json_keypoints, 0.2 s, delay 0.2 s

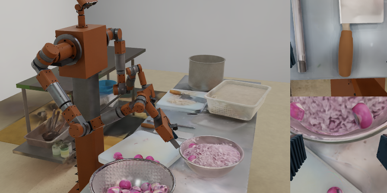R 632 -269 178, 49 31 -81, 38 -92 -12, 67. L 350 185 115, 27 -2 -96, -3 -100 1, 87. Camera 988 -1677 933, -32 88 -34, 94 34 0
{"right": {"points": [573.4, -306.8, 275.3, 615.3, -229.5, 182.8, 648.7, -309.1, 172.3]}, "left": {"points": [317.1, 187.0, 230.8, 348.6, 131.3, 116.0, 351.5, 238.6, 114.9]}}

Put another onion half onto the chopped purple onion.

{"right": {"points": [486.8, -271.0, 216.4, 529.8, -211.9, 111.9, 540.0, -297.0, 103.4]}, "left": {"points": [317.0, 187.1, 230.8, 348.6, 131.0, 116.0, 351.4, 238.9, 114.9]}}
